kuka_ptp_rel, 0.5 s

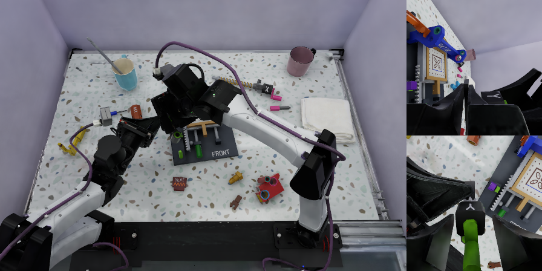R joints 55 108 109 -49 3 18, 279 96 222, 42 51 -75, 62 -76 -17, 61. L joints -25 56 15 38 -3 -74, 300 138 197, 93 -37 -6, -5 -28 96, 7. Camera -168 10 949, 48 0 -88, -1 -100 0

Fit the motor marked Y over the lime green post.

R: PTP_REL {A1 -0.06, A2 -0.02, A3 -0.31, A4 0.31, A5 -0.05, A6 -0.06}
R: GRIP(61.8)
L: GRIP(0.0)
